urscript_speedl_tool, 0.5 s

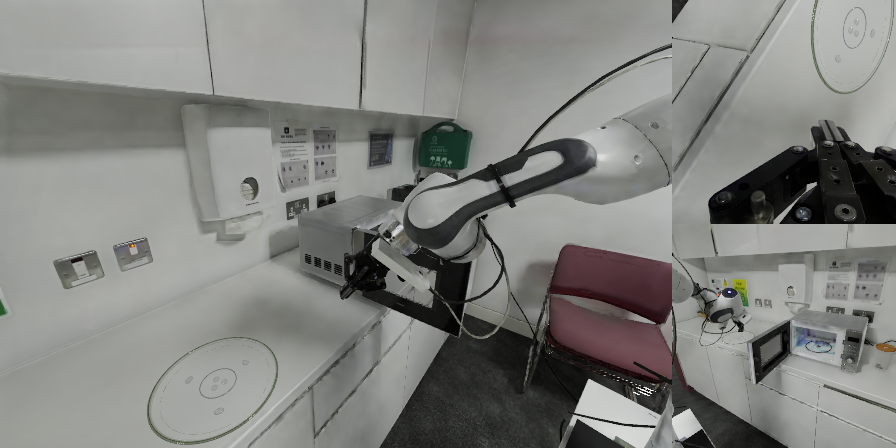R 19 357 550, -62 78 2, -78 -62 -2, 0. Camera 548, 0 32 95, 100 0 0

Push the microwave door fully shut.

speedl(in_tool([-0.057, -0.056, -0.090, 0.08, -0.07, 0.11]), a=5)
rq_move(254)
